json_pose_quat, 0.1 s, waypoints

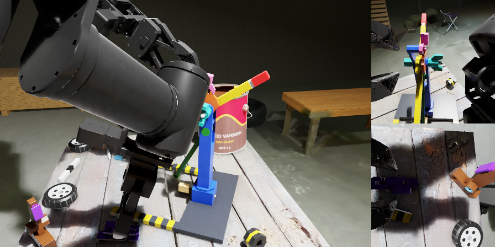R 365 -137 34, -37 6 -93, 13 99 1, 49. L 541 1 300, 65 -43 -63, -56 30 -77, 39. Camera 424 -588 467, 16 90 -41, 99 -17 0
{"right": {"position": [0.365, -0.137, 0.034], "rotation": [0.188, -0.064, -0.980, -0.017], "gripper": 0.049}, "left": {"position": [0.541, 0.001, 0.300], "rotation": [0.191, -0.450, 0.783, -0.385], "gripper": 0.039}}

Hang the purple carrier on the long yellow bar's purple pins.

{"right": {"position": [0.363, -0.137, 0.032], "rotation": [0.187, -0.065, -0.980, -0.018], "gripper": 0.050}, "left": {"position": [0.540, 0.001, 0.300], "rotation": [0.186, -0.450, 0.784, -0.386]}}
